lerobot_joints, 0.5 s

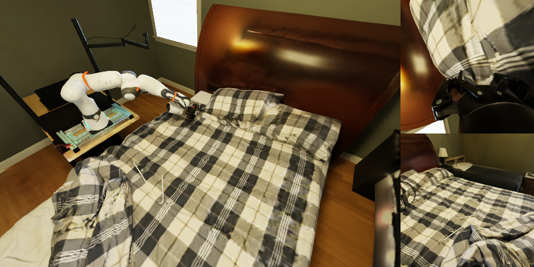R joints 47 81 19 -54 142 169 101, 440 723 45, 29 80 -52, -19 -49 -85, 85. Camera 1244 -251 1053, -44 54 -72, 78 63 0
{"j1.pos": 47.2, "j2.pos": 81.5, "j3.pos": 18.8, "j4.pos": -53.5, "j5.pos": 142.1, "j6.pos": 169.3, "j7.pos": 100.8, "grip.pos": 100}

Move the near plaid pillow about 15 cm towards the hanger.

{"j1.pos": 43.4, "j2.pos": 76.5, "j3.pos": 18.8, "j4.pos": -65.1, "j5.pos": 149.7, "j6.pos": 156.7, "j7.pos": 91.3, "grip.pos": 100}
